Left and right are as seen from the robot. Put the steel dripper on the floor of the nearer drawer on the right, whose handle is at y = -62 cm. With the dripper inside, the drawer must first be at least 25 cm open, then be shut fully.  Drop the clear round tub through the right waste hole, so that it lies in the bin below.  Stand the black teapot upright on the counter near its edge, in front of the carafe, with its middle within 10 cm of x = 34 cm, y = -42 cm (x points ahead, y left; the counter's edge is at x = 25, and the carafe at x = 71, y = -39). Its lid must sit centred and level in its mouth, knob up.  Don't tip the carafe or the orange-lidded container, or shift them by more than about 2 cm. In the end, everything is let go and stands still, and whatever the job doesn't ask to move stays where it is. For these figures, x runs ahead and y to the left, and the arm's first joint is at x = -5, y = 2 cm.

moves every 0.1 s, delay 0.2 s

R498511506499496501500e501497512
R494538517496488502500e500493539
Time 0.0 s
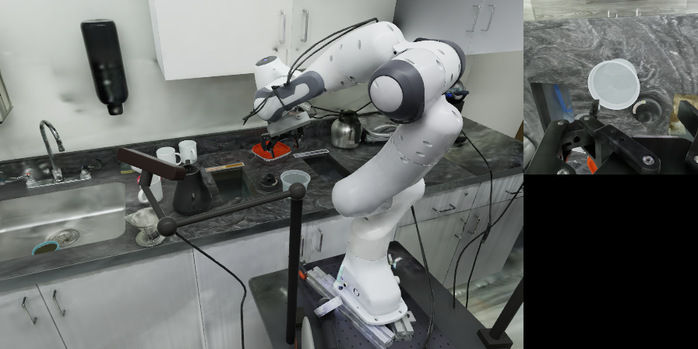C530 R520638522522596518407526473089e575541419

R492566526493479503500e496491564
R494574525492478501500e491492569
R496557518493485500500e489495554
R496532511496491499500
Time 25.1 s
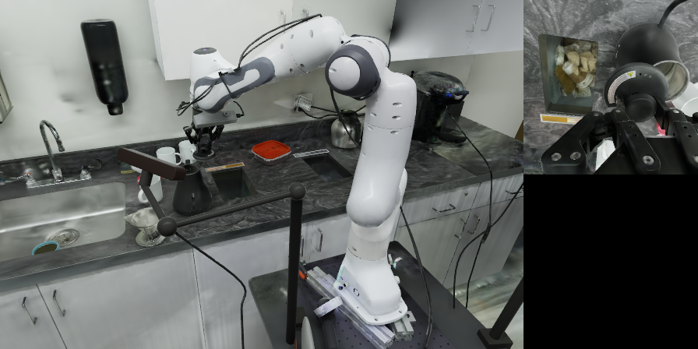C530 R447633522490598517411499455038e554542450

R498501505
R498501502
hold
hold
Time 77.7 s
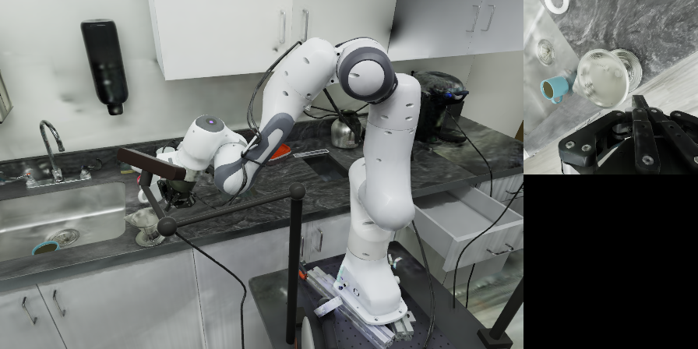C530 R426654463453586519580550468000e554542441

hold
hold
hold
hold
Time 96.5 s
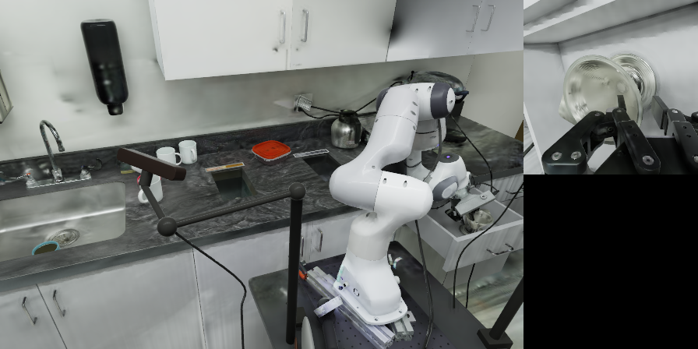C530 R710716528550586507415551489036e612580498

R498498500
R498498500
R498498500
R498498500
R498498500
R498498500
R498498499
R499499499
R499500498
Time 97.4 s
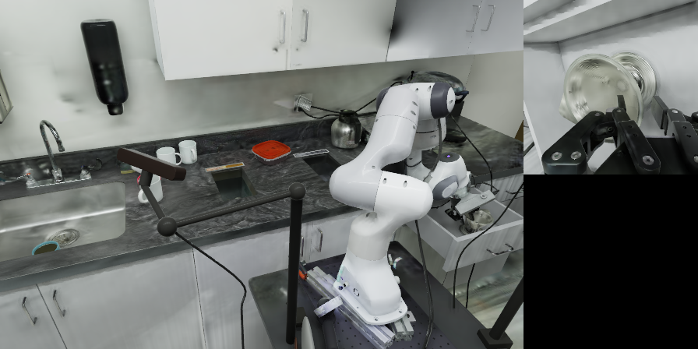C530 R710716528550586507414550489036e612580498

R499500498
R499501498
R499501498
hold
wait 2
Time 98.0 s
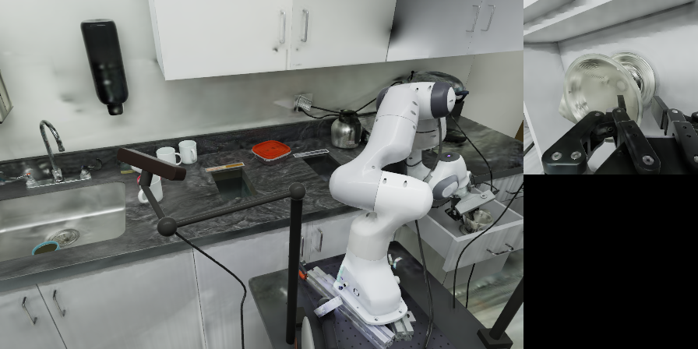C530 R709716527549587507414550490036e612580497

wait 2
R499496500
R498494500
R495487499
R492480499
R491475494496500501500
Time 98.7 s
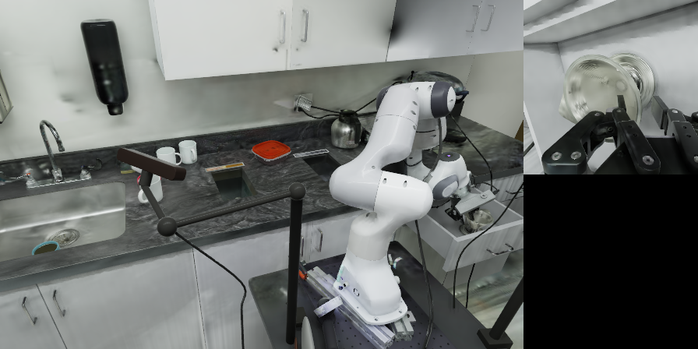C530 R709714527549587507414550490036e610578497

R490472489493501502500
R492473481487502504492
R494476476483504505492
R498479470479505506488
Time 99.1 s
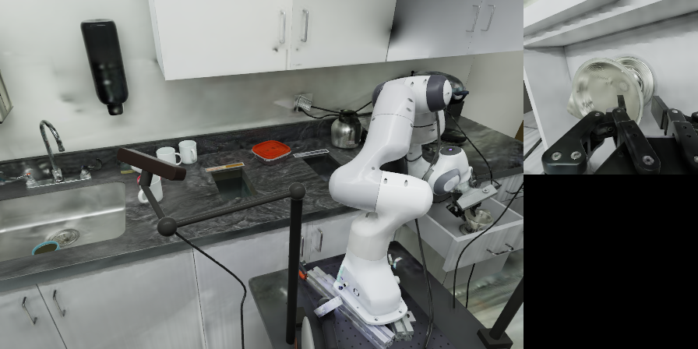C530 R708708524547588501413547487034e605574497

R503482468477505506494
R509484467476505506490
R515485468475505505494
R518485470474504504488
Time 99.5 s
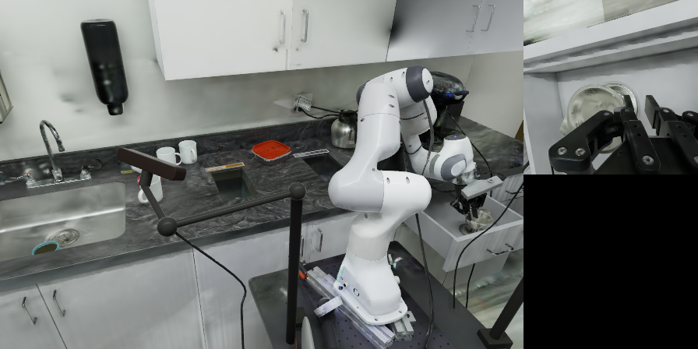C530 R704702511535591477407531482019e595574501

R520484472473504504493
R519484474473504504488
R519484475474504504494
R516486476477504503493
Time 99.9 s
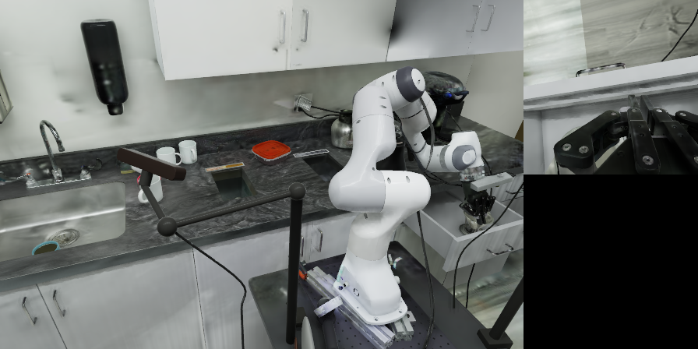C530 R706698500525586456404518481008e593577504

R514490477480504503500
R510495476486505503500
R506498476490506503500
R503500476494506503500
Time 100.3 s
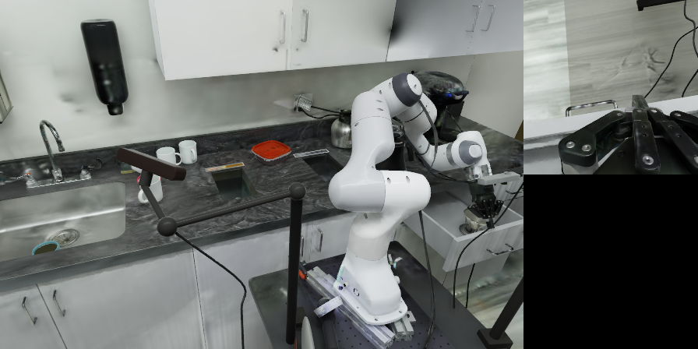C530 R706695487515576437401506485000e596583507

R501500477496506504500
R500504481497506504500
R499508485498506505500
R499516493498506505500
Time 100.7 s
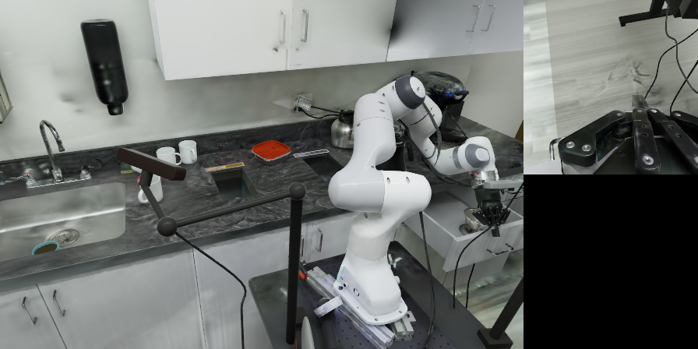C530 R704696478506574433400501492000e599585507

R500524500498507505500
R502528509499506505500
R503531514500506504500
R504528520501505503500
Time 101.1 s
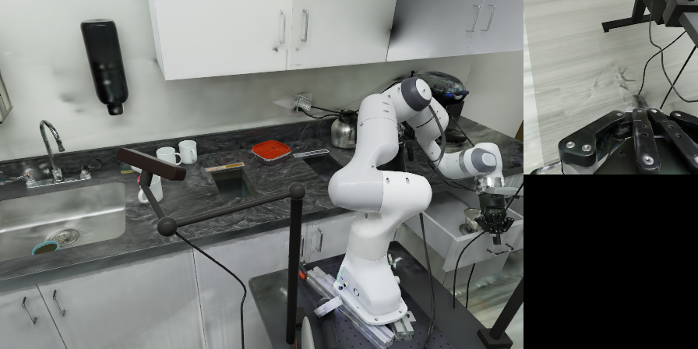C530 R701699472496572431400494500000e603587506

R503524524503504502500
R503517529504503500500
R502512532506502500500
R499509537509501500500
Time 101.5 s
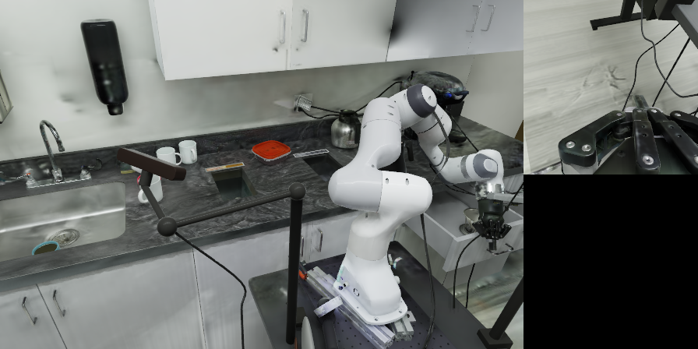C530 R700705474490572432401489504000e607591506

R496508542512501501500
R491508550518501504500
R487507557523501506500
R483509567527501507500
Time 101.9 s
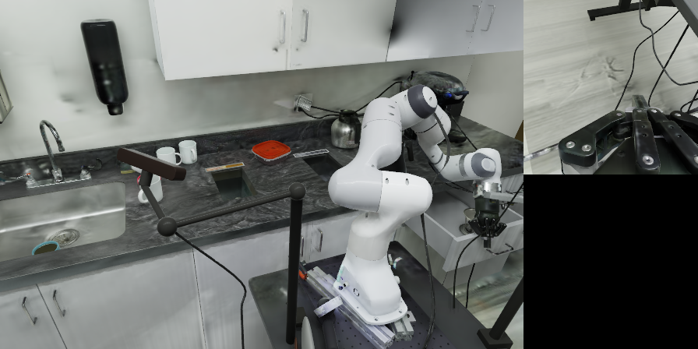C530 R698707480488577437401487504000e608589505

R480509572530501508500
R484507562525501506500
R484507562525501506500
R483508561526501506500
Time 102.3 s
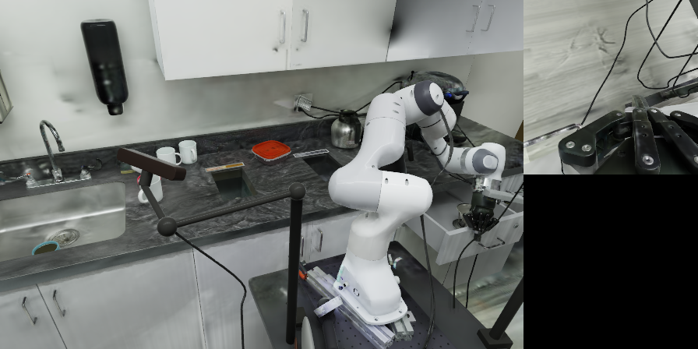C530 R694708492481586453402479502000e610584502

R486508551522500504500
R485509554523501505500
R483509558524500505500
R486508551521500504500
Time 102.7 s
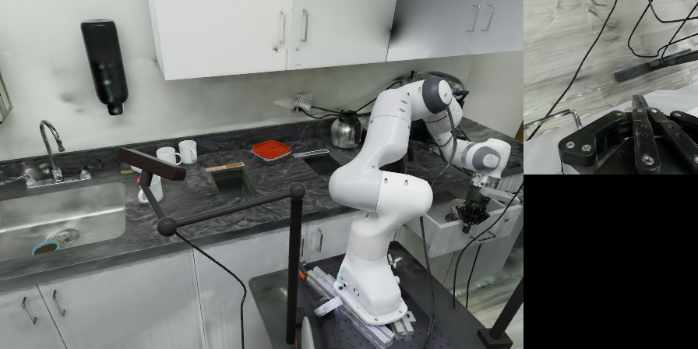C530 R690709504474592472404472498000e612580497

R484508554523501504500
R483508557524501505500
R485508549521501504500
R484508552522501504500
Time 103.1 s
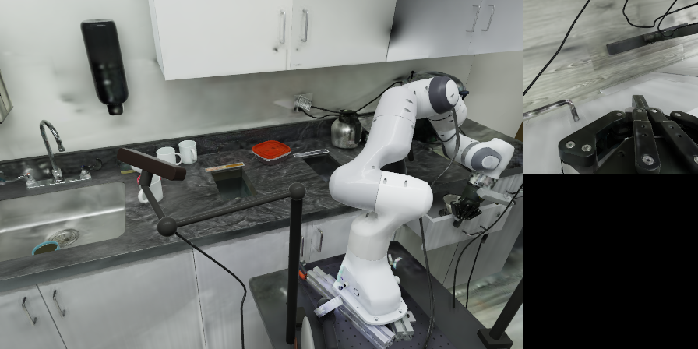C530 R686710514468594488406468494000e614577494

R483508555523501505500
R486507548520501504500
R485506552522502504500
R485506555523502505500
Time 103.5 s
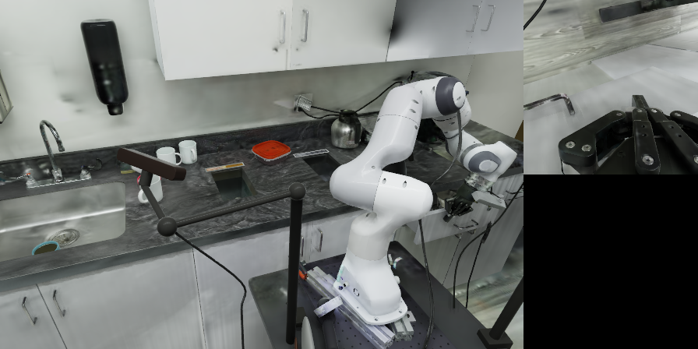C530 R681711525462592505408463488000e617577492

R488505548520502504500
R486505550521502504500
R486505553522502505500
R486505554521502505500
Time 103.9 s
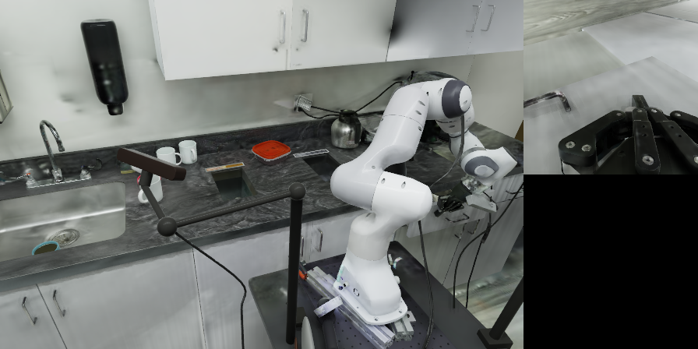C530 R677712536457587524410460481000e620577489

R487505552519502505500
R490505545515501504500
R493506538511501503500
R497507531508501503500
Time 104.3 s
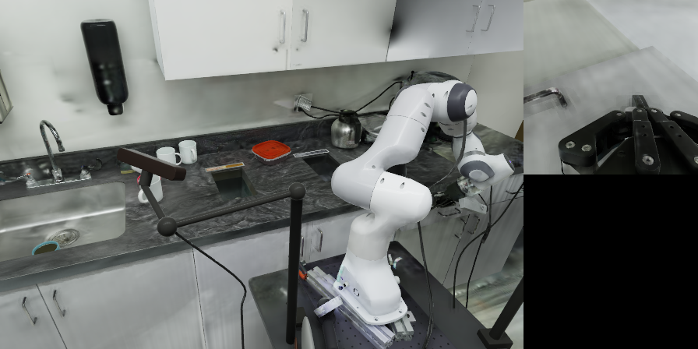C530 R673712545454581536412460477000e622577488

R499507525506501502500
R501508521505501502500
R502508518505501501500
R502508517504501501500
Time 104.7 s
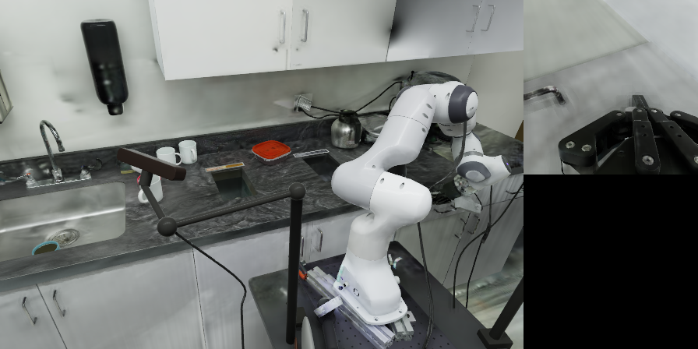C530 R671711549452579539412459475000e623578488

R502508517504501501500
R502508517504501501500
R503508515503501500500
R504506509
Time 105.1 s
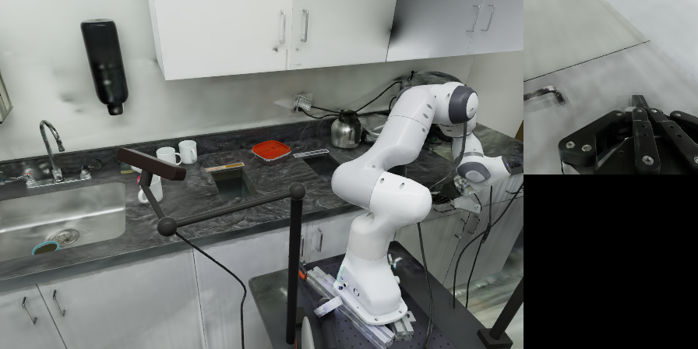C530 R671712551452577541412459475000e623579488

R503502505
R504495499
R505489493500499499500
R507480486498497497514
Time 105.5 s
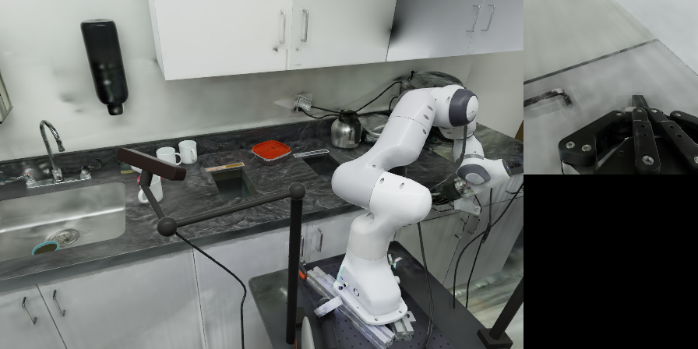C530 R673713551452577542412459474000e624581489

R508472478496494495513
R505463471491490492535
R501457464487486489527
R496453461484484487540
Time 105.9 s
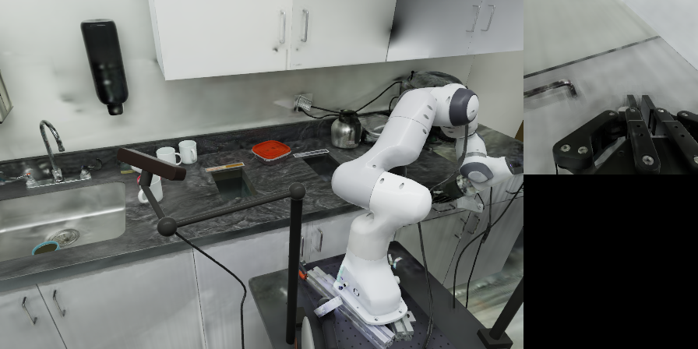C530 R676708550453579539412463470018e622578488

R492451460483484486540
R489455460483486487540
R490460461485487488540
R491470464487491490540
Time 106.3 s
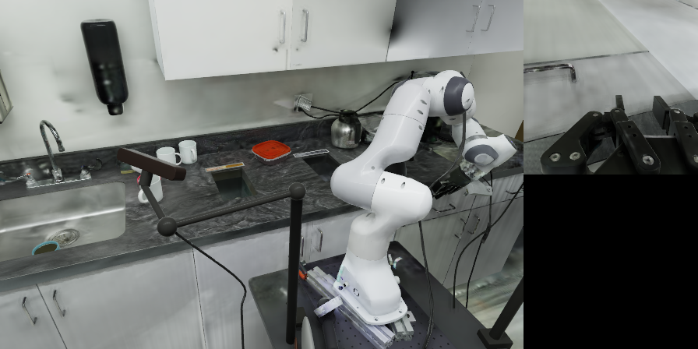C530 R677695545459589521414470459053e615570487

R494479467490494492532
R495488471492498495523
R497493474494500496514
R498496476495501497505
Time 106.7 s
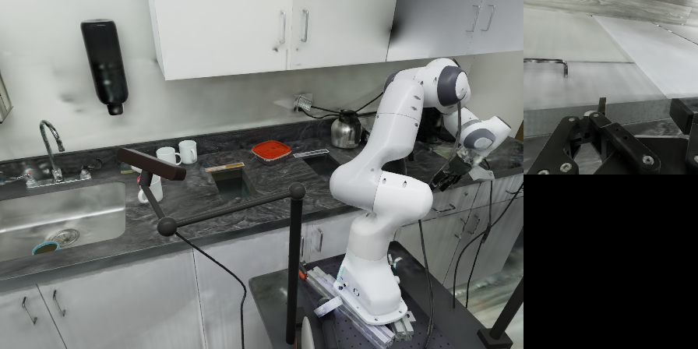C530 R675689542462592513416472454084e611565486

R499497478495501497500
R499496479495501496500
R499496480495500496500
R498496484496501497500
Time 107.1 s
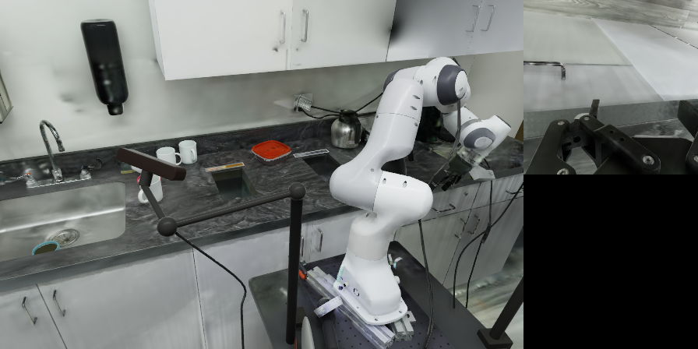C530 R676689540463592511415472454089e610564485

R497497489
R497499493
R499501496
R500502499
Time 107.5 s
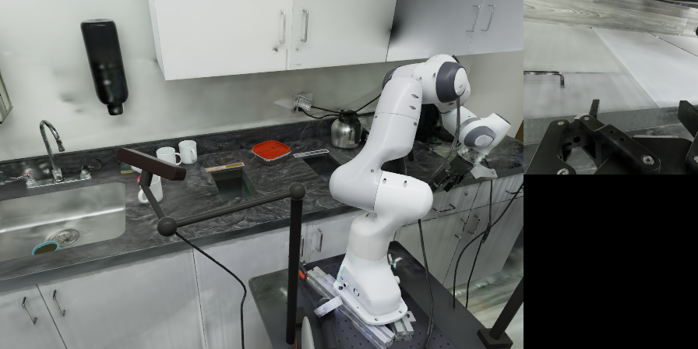C530 R675688537465593509415473456089e608562484

R501502500
R502502501
R502501502
R502501502
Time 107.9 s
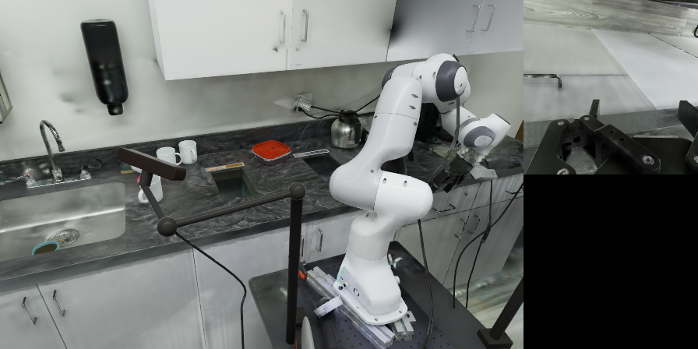C530 R675688536465593509414473456089e608562483

R502501502
R502501502
R502501501
R502501501
R502501501
R502501501
R502501501
R501502501
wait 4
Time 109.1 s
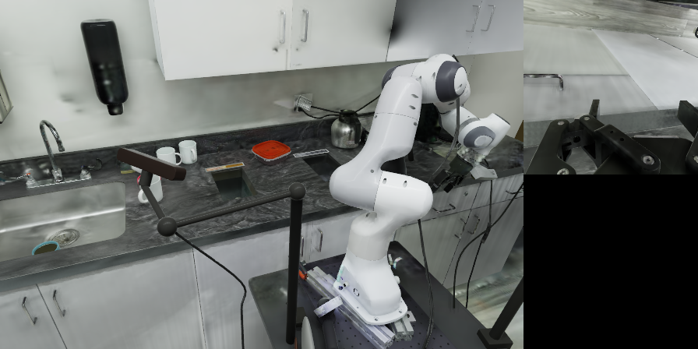C530 R675688536466593509414473456089e608562484

hold
hold
hold
